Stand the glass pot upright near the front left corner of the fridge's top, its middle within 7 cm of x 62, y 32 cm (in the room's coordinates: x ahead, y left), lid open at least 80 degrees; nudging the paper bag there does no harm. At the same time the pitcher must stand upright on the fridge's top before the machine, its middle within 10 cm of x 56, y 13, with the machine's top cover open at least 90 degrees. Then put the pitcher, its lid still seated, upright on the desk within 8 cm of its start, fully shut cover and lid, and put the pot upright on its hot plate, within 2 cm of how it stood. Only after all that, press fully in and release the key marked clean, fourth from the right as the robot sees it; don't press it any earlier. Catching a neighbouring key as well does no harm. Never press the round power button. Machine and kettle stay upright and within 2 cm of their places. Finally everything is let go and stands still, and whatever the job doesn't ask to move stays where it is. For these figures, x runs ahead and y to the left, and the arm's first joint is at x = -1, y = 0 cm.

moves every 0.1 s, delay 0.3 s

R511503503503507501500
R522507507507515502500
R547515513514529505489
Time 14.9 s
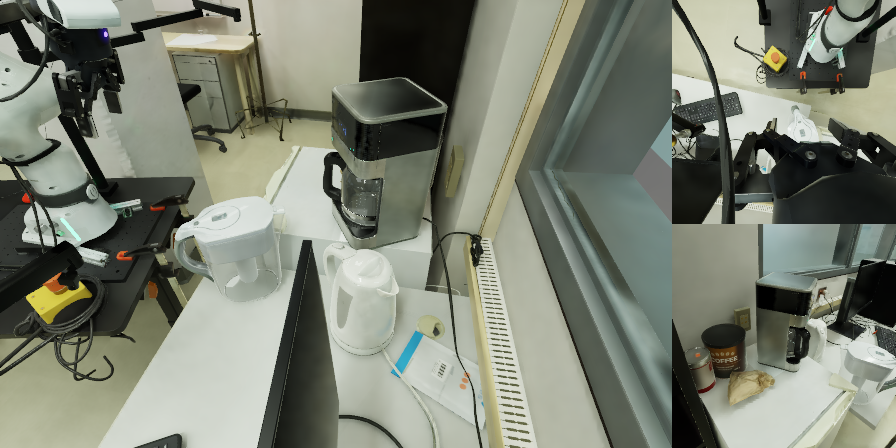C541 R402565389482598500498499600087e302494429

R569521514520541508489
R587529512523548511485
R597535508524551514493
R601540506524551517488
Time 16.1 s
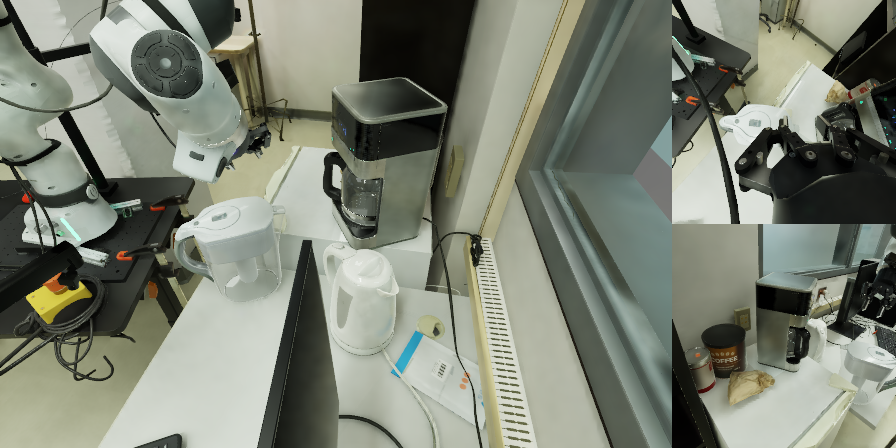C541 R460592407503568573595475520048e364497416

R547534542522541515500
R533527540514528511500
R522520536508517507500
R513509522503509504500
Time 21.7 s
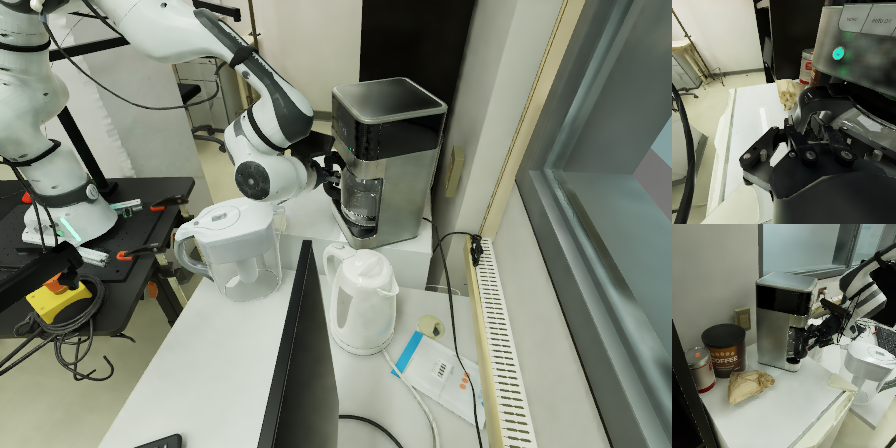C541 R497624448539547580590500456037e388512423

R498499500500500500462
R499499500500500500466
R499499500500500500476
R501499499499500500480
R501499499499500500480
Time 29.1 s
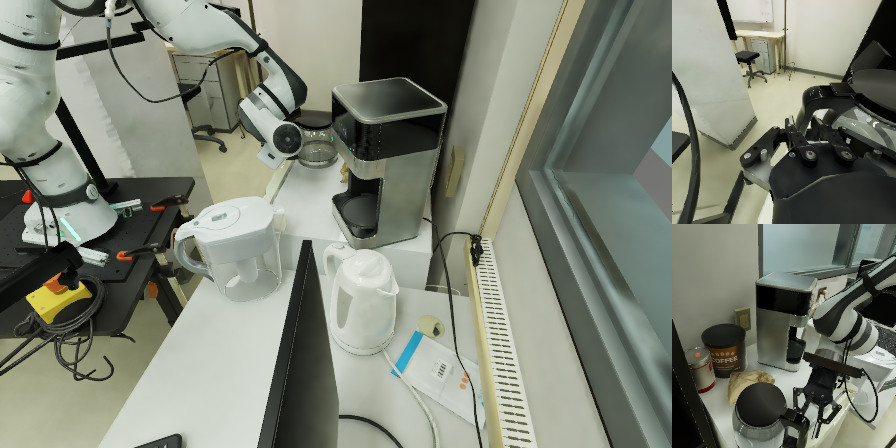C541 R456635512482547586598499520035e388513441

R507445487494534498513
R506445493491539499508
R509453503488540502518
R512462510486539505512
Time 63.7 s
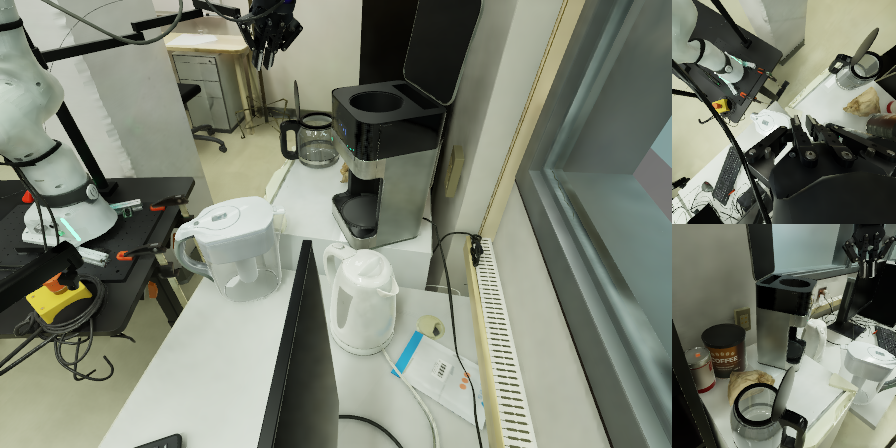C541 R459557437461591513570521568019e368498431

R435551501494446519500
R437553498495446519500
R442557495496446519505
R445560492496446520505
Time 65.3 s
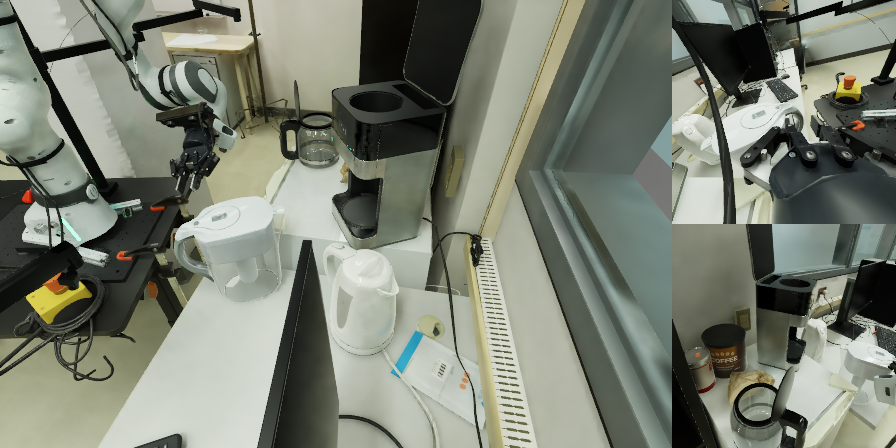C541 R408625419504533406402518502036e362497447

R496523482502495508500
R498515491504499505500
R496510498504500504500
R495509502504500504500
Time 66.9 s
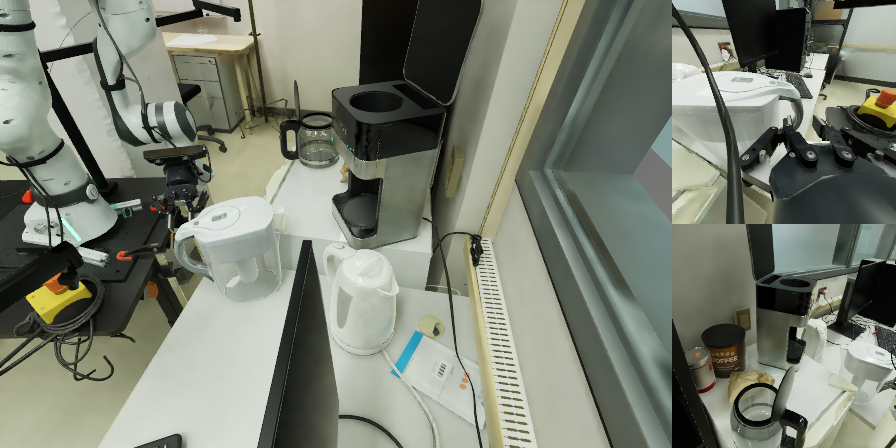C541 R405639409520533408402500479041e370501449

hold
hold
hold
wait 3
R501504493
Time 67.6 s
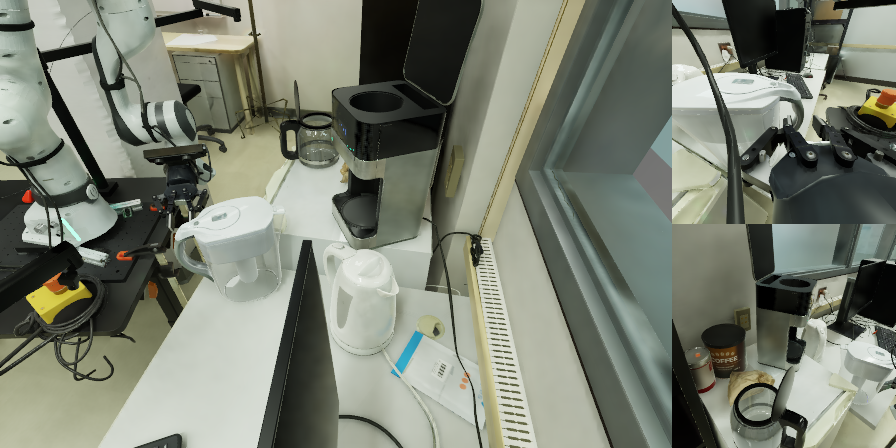C541 R405639409520533408402500479041e370501449

R502507486
R503510478500502500500
R503513473
R503514473
R503516474
R502516477
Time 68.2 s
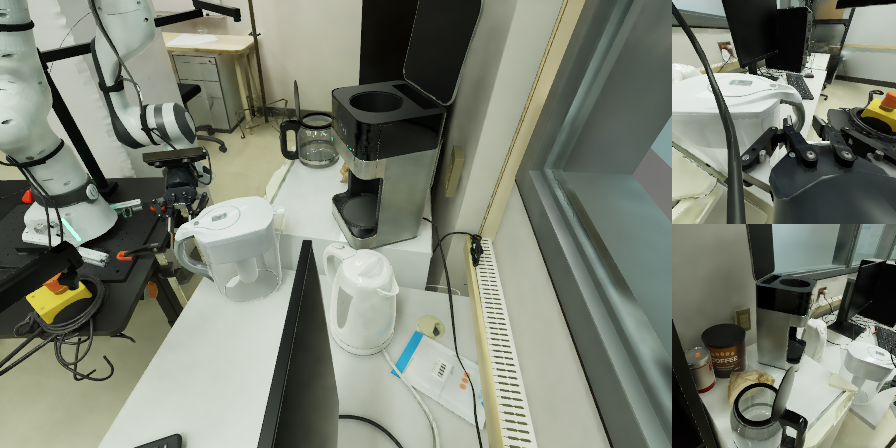C541 R407640404520533408402499479041e371501447

R502516480
R501513487
R502511493
R502509497
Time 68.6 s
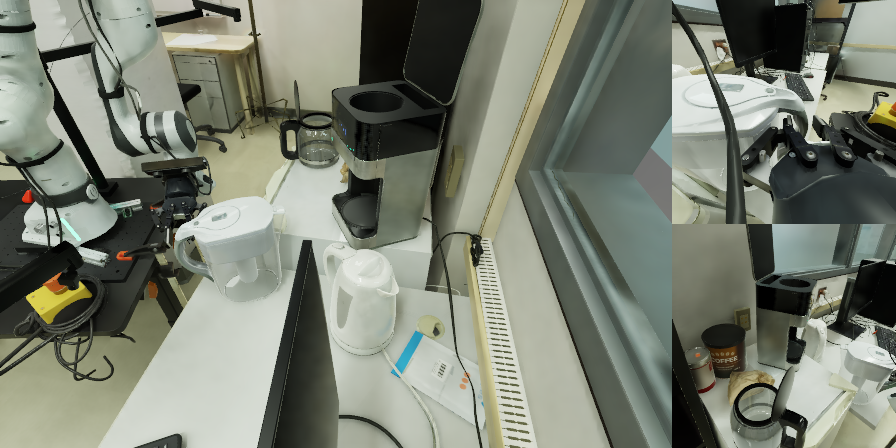C541 R408642396518534408402498480041e373502445

R503507499
R503507500
R503507500
R503507500
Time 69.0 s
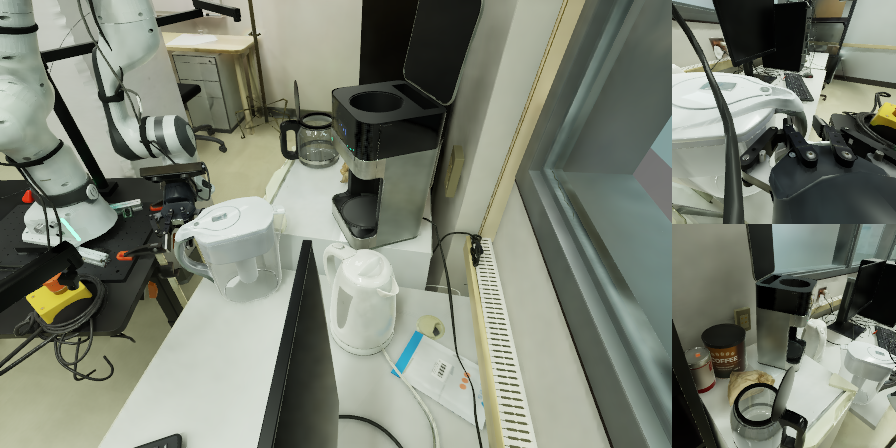C541 R407643394518533408402498480041e375503444

R503506500
R502503500
R502501500
R502498500
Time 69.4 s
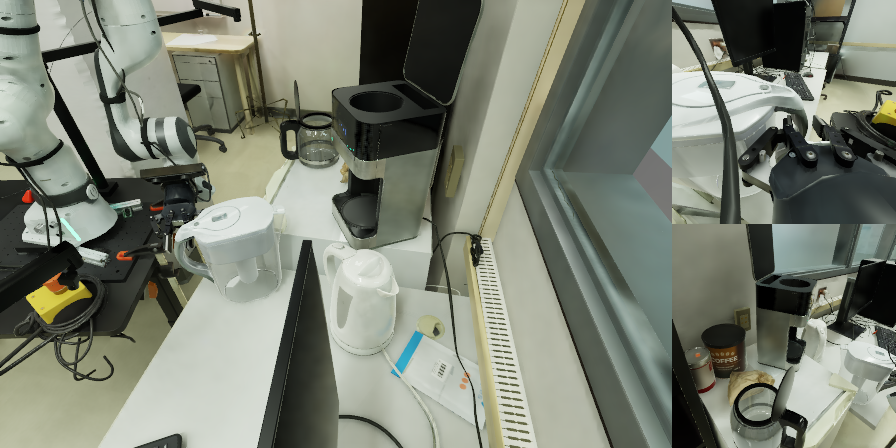C541 R407644394518533408402500480041e376504444

R502497500
R502496500
R501496500
R501496500
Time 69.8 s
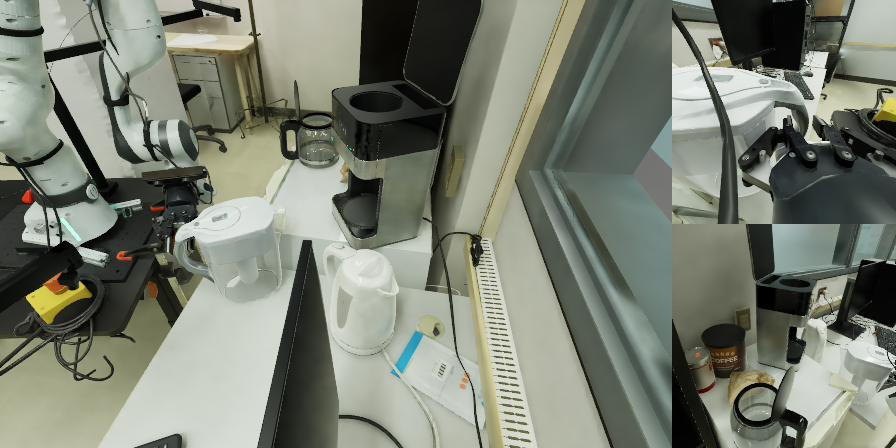C541 R408646394518533407402500481041e378505445

R501496500
R501496500
R501496500
R501496500
R500497500
R500497500
R500498500
R500498500
R500498501500500500460
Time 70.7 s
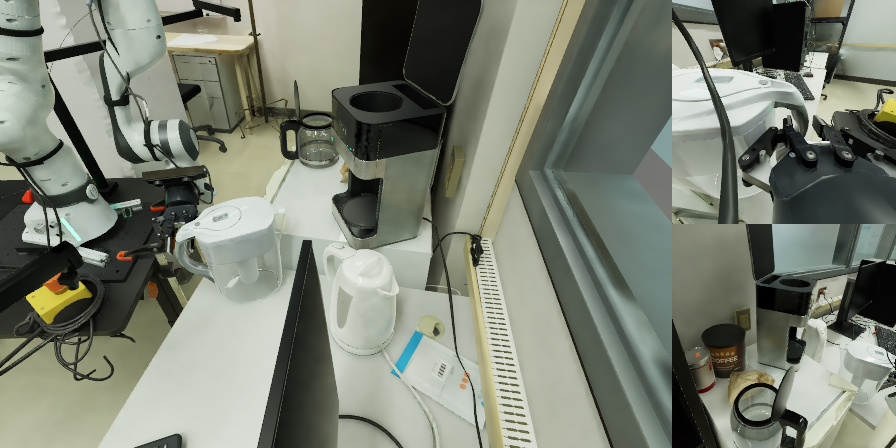C541 R408645394518533407402500481041e378505445

R499499500500500500460
R499499500500500500462
R497501500500500501473
R497501500500500500473
R497501500500500500473
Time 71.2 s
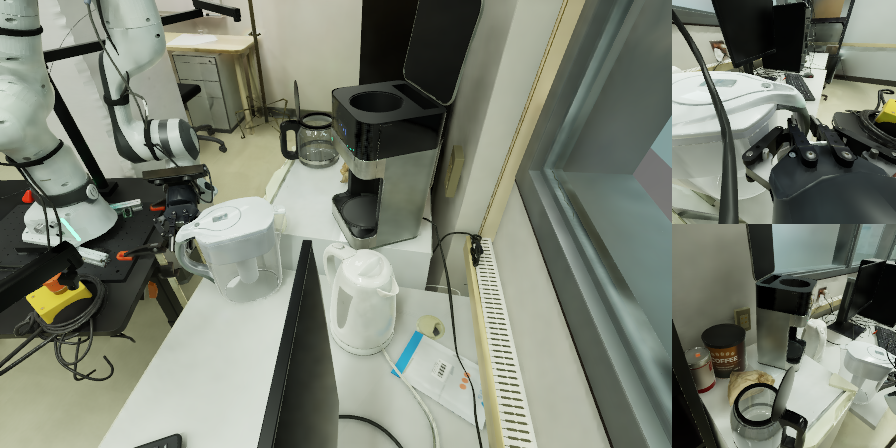C541 R409644394518532407402500480026e377505445

R497501500
R497501500
R497501500
R498501501
R498490499
R498480498
R498463497
R499447495
R500443495501501497490
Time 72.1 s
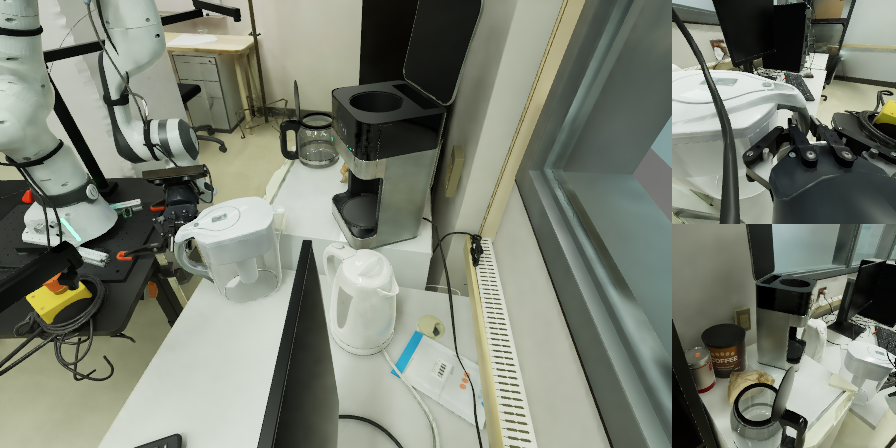C541 R408644394518532407402499480026e375503444

R501444494501502495490
R500456494501503495490
R500468494500503495490
R500478495500503496490
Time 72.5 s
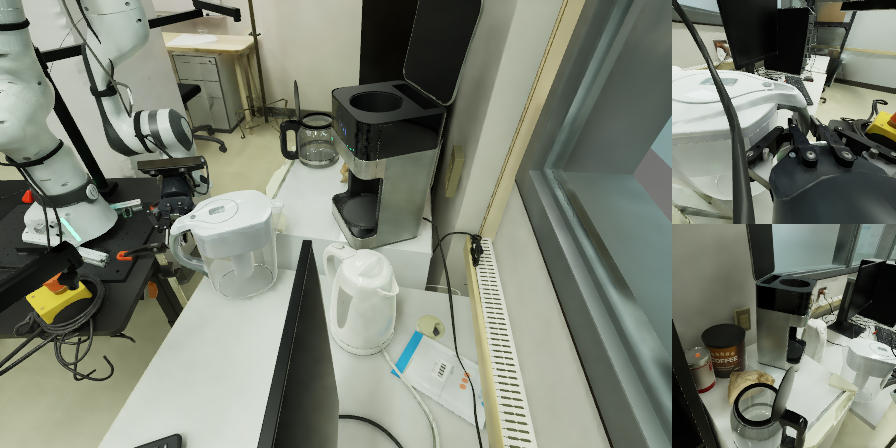C541 R408635394520533408403496478026e367498441

R501484496500503496490
R503487496500503496490
R504487497500503496490
R505488497499503497490
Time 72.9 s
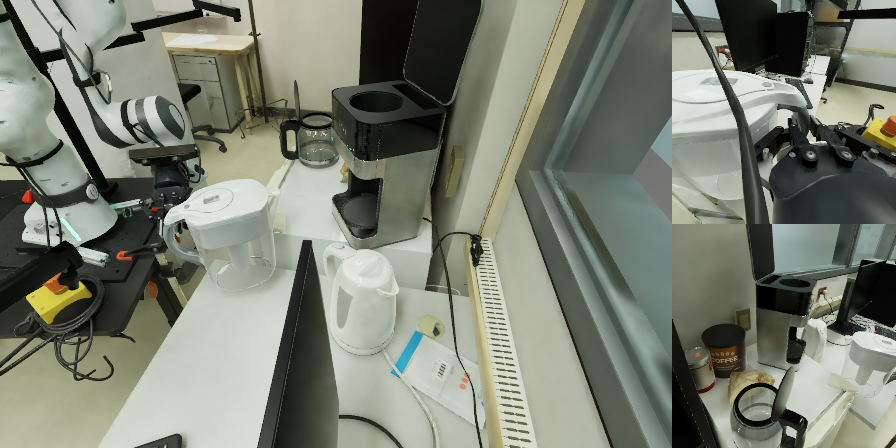C541 R406630393520534408403497478026e358494438

R504490497499502497490
R504492498
R503496499
hold
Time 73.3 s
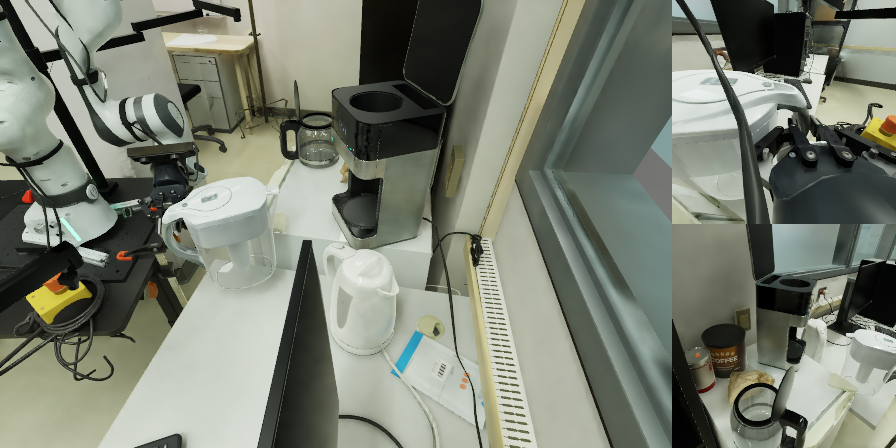C541 R407628393518534408402500480026e356493438

hold
hold
hold
hold
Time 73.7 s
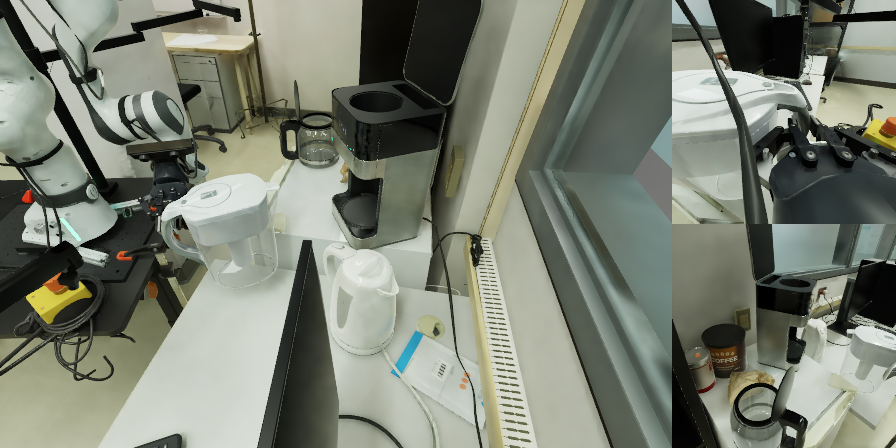C541 R407627392518533407402500481026e355493437

R500502500
R501502501
R501502501
R501502501
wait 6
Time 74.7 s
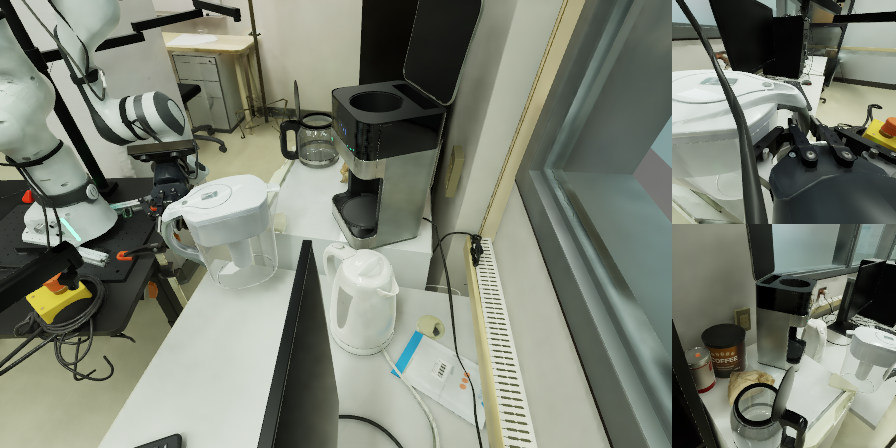C541 R408627392518533407402500481026e356493438

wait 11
R499487499
R499474499
R499453500
R498435500
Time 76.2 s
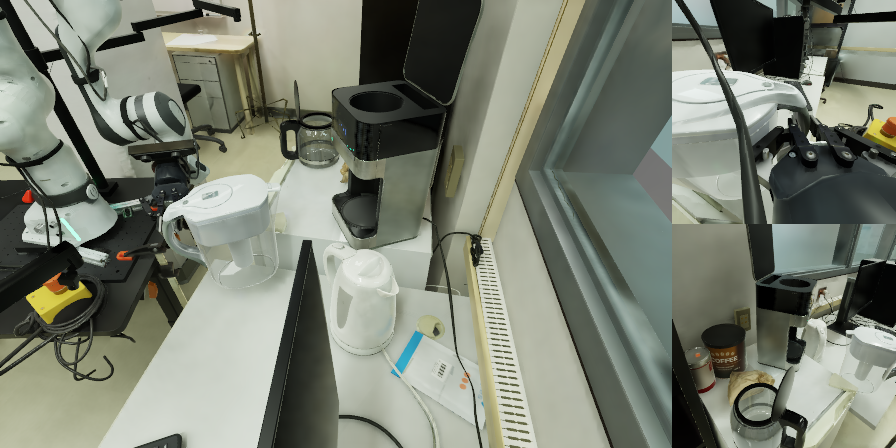C541 R408627392518532407402500481026e353492437

R500423506
R501418512502497500490
R508430530503494500490
R516445546503491500490
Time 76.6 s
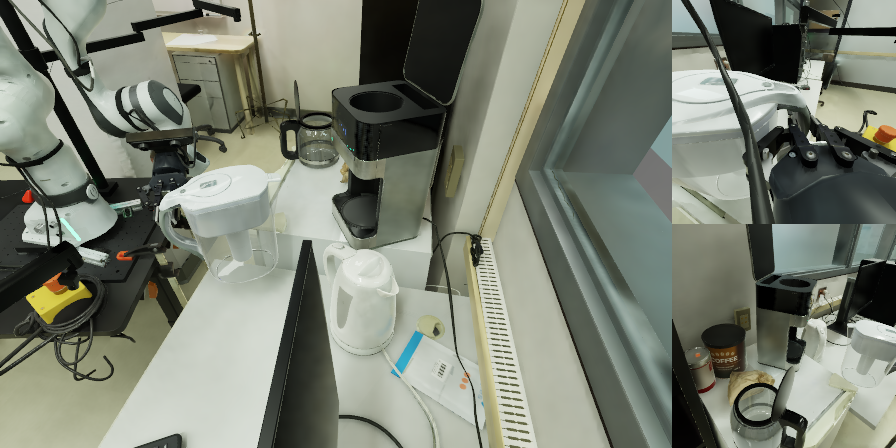C541 R409614392516530406401499483026e342490434

R524466560502489501490
R532481568501489501490
R540491572500490502490
R547496573499491502490
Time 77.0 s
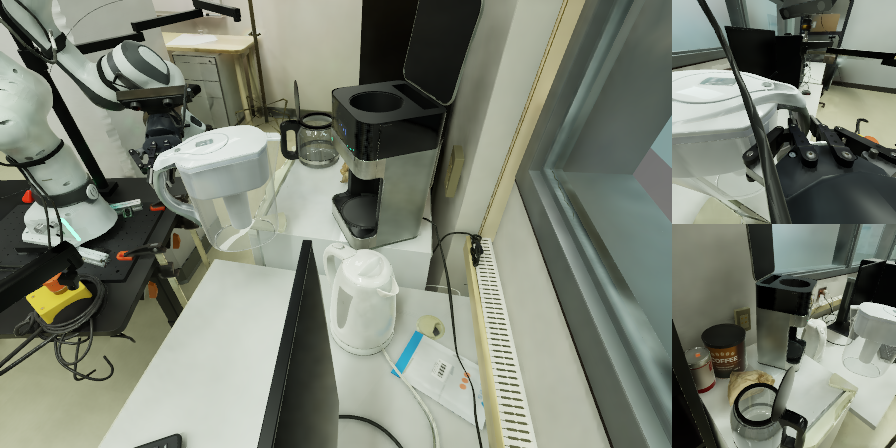C541 R411597403521532408402502478026e324489429

R554500572499492503490
R558503571499492503490
R562504568499493503490
R565505565498494503490
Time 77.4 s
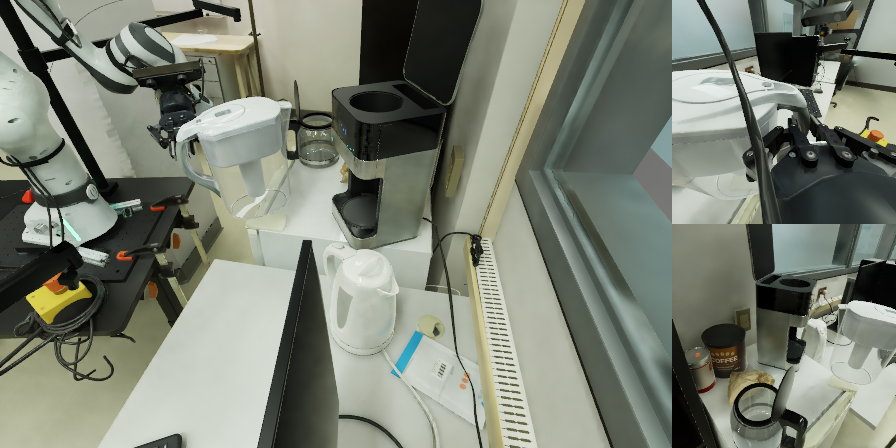C541 R420594423531533411405503468026e328489433

R562516557498494502490
R559527550498494502490
R546537533498495501490
R533543519497497500490
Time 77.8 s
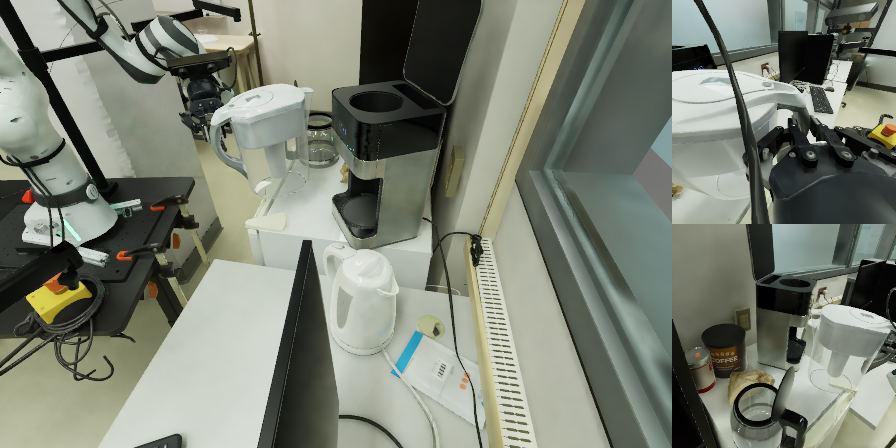C541 R433595442536534413407502462026e342491442

R523538509
R518531504
R517522503
R517516502
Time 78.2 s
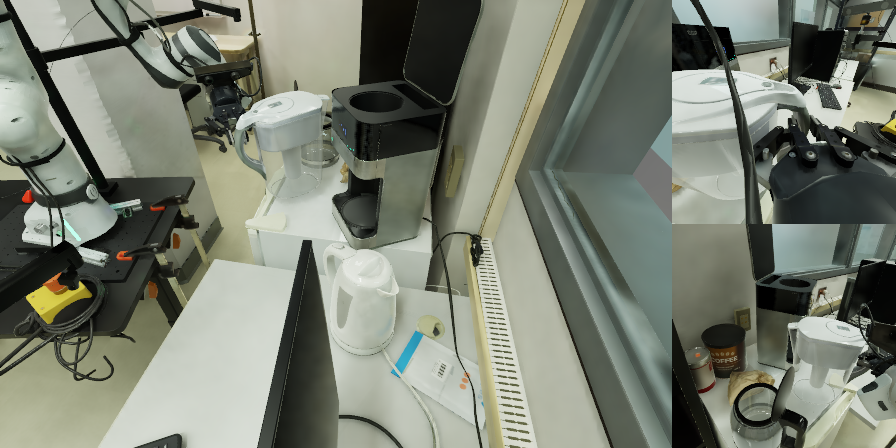C541 R440606449537534414408499460026e356495449

R517509502
R517505502
R515505502
R515505501
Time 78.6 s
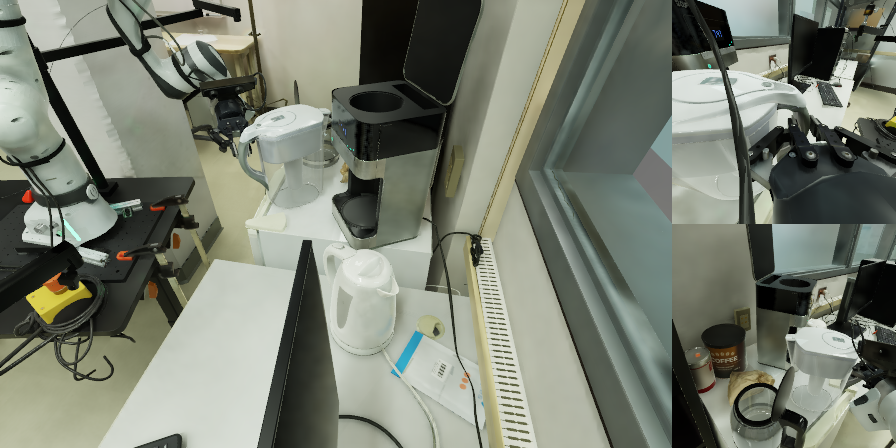C541 R441612449537532413408499461026e361498452

R515505501
R515505501
R513505501
R509505500
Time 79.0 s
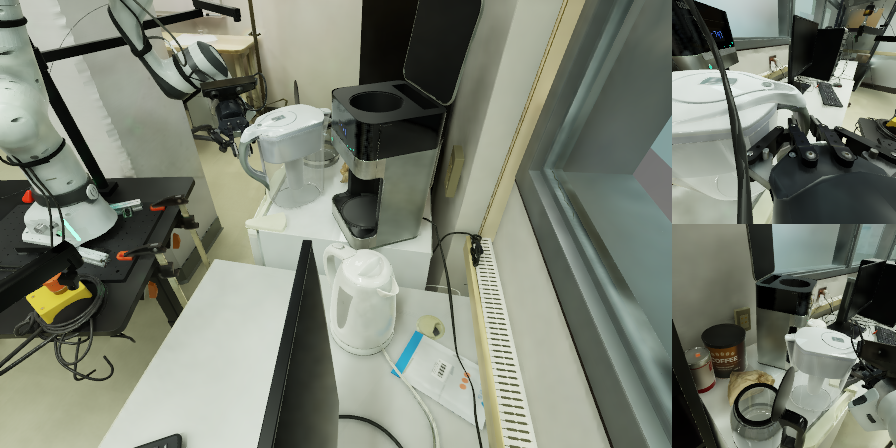C541 R441612450538532413408500460026e362498453

R505505500
R502505500
R500504501
R499504501
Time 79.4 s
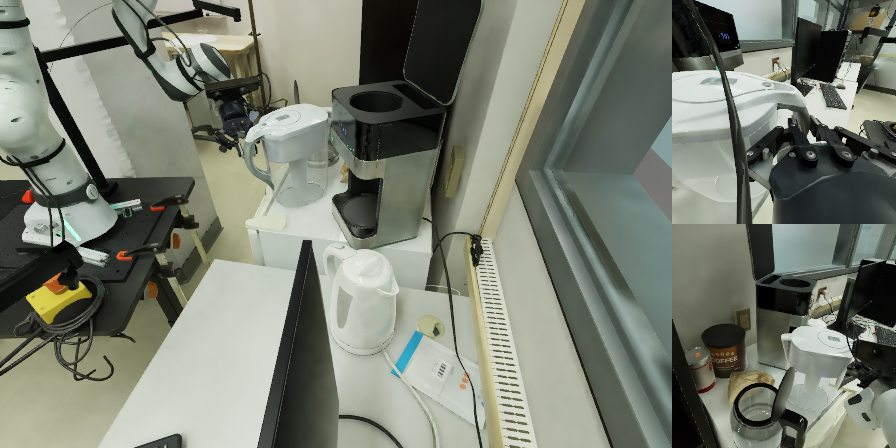C541 R445612450539531413409500459026e363499453

R499504501
R499504501
R499504501
R499504501
R499504501
R499504501
R499504501
R499504501502500501515
R499504501502500501515
R499504501502500501515
R498500497499500502508
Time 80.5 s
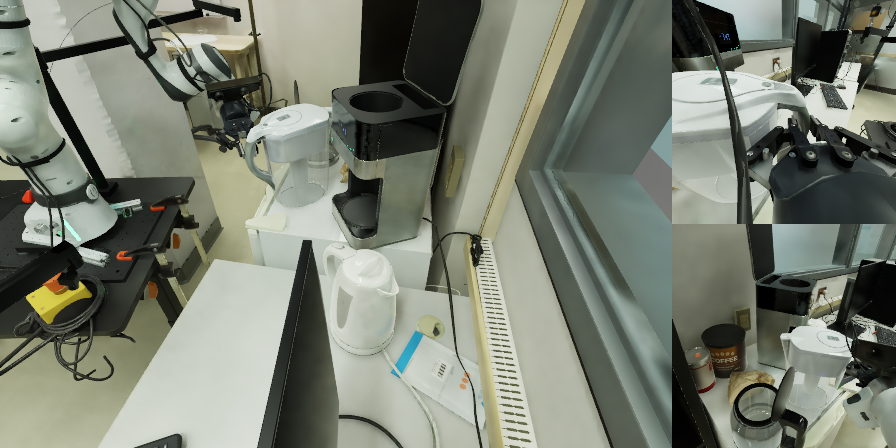C541 R445612450539531413409500459026e364499453

R497497495498501502500
R497497494497501502500
R497497494497501502500
R497497495497500502500
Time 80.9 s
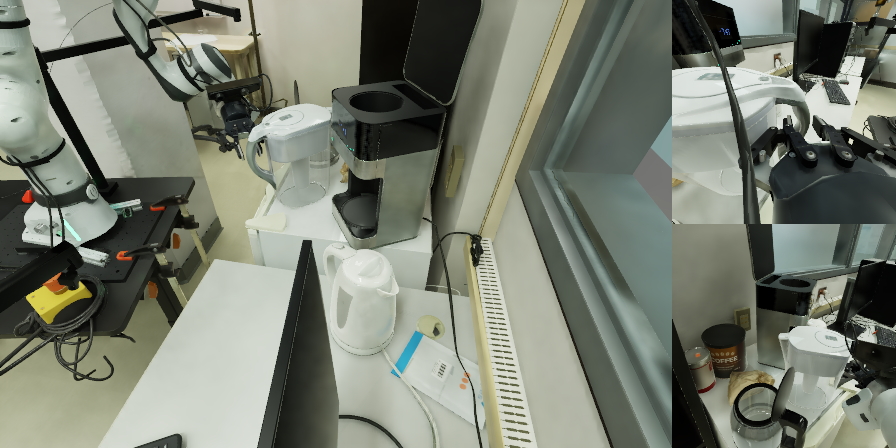C541 R445614451540534415409503458041e364499453

R497497497
R498496498
R498496499
R494495508
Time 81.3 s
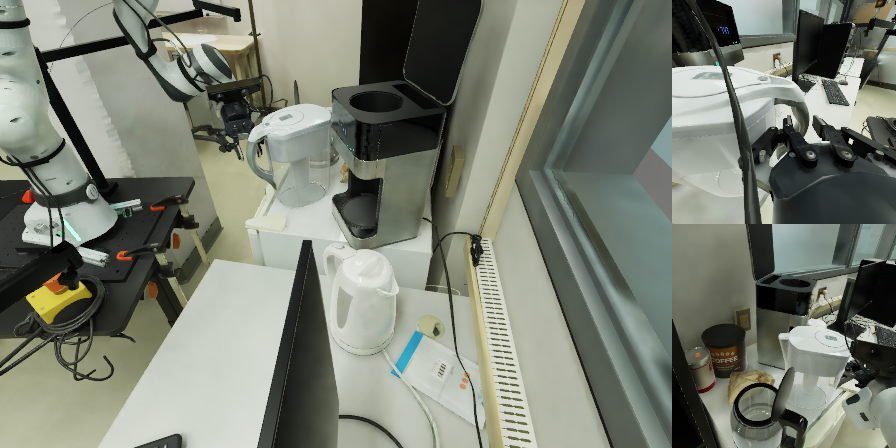C541 R445614450539534414409501458041e364499453

R491493517
R488492524
R486491529
R489493523
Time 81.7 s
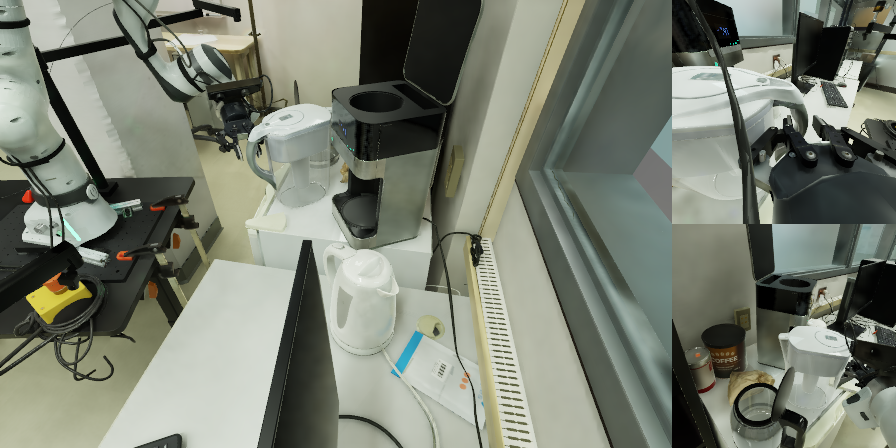C541 R445613450539532414409500458041e363499453

R493495516
R496497509
R497499505
R497499505
